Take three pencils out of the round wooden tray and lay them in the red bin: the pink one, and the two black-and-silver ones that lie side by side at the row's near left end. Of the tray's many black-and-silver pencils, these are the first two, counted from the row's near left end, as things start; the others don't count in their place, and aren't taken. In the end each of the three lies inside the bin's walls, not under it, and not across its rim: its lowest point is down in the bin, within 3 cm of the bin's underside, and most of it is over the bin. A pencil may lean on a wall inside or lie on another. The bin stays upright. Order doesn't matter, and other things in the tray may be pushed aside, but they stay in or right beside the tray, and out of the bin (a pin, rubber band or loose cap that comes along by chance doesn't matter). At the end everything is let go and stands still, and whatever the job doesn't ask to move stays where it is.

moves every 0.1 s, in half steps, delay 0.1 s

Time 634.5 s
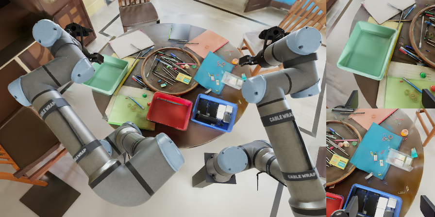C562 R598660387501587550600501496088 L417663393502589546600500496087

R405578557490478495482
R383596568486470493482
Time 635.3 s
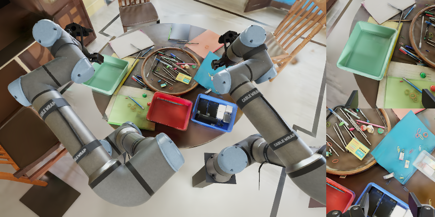C562 R571683404495593536597495525055 L417663393502589546600500496087

R339634592469436484491
R339634592469436484491
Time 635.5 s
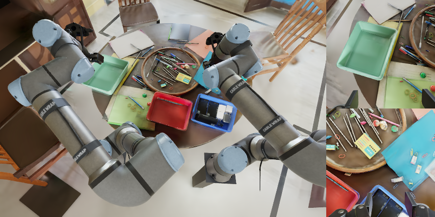C562 R561691410494595530592494538046 L417663393502589546600500496087

R339634592471436483500
R339634592471438485500
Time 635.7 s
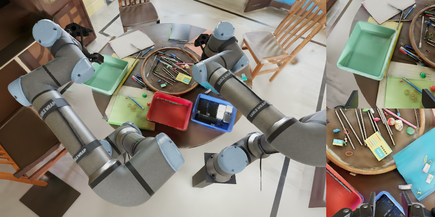C562 R551699415494597522586494550041 L417663393502589546600500496087

R339634592473440485500
R339634592473444487500
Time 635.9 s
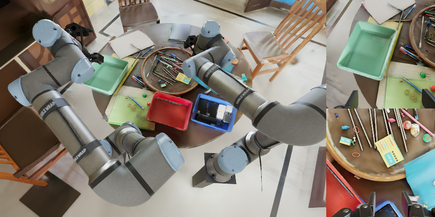C562 R542707421495599516579495562041 L417663393502589546600500496087

R342632590475450487500
R346630588477454489500
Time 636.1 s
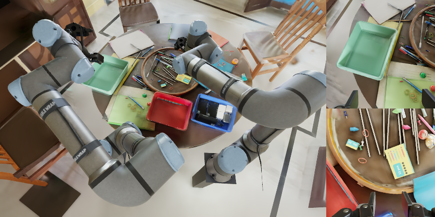C562 R532715427496599510571496571041 L417663393502589546600500496087

R362616579484464491500
R376604572488472493500
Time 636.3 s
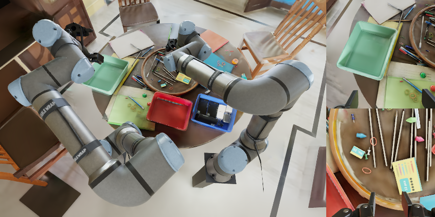C562 R523722432498600504563498577041 L417663393502589546600500496087

R401584557492482496500
R422566546496490498500
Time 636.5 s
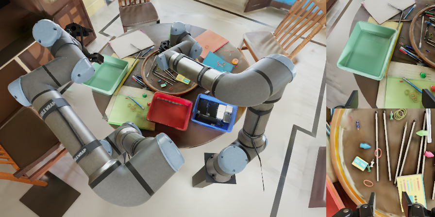C562 R515729437499600502558499581041 L417663393502589546600500496087

R447544531
R467528520
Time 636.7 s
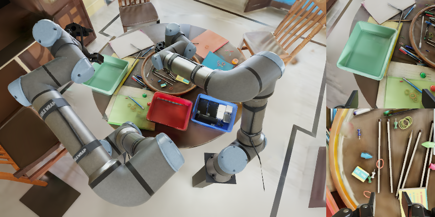C562 R510733440500600500556500583041 L417663393502589546600500496087

R481514511
R490508505
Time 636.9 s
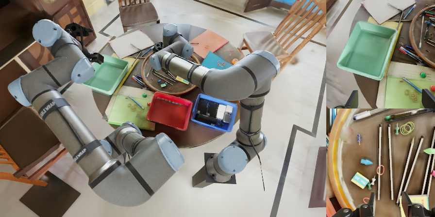C562 R508735441500600500556500583041 L417663393502589546600500496087

R494504502
R496502500
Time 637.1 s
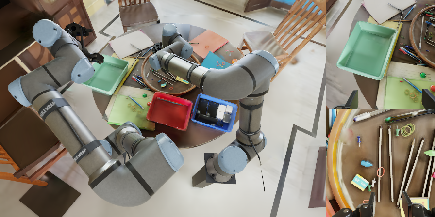C562 R507736441500600500555500583041 L417663393502589546600500496087

hold
hold
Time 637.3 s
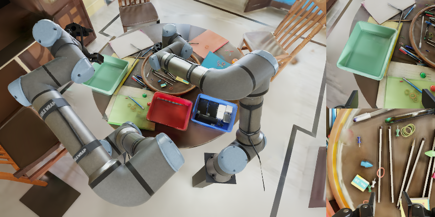C562 R507736441500600500555500583041 L417663393502589546600500496087

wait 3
R492512506
R483526513
R465550524
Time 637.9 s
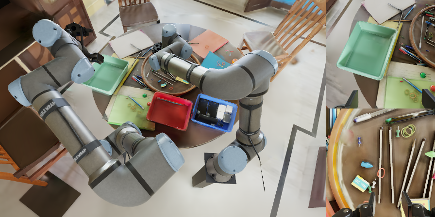C562 R507736442500600500555500583041 L417663393502589546600500496087

R450568533
R444582535
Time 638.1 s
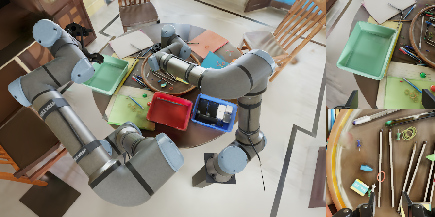C562 R505739443500600500555500583041 L417663393502589546600500496087

R444590535
R457584526
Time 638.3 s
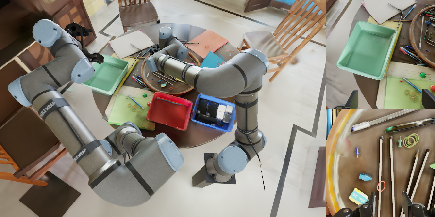C562 R502743445500600500555500583041 L417663393502589546600500496087

R469578520
R483564511
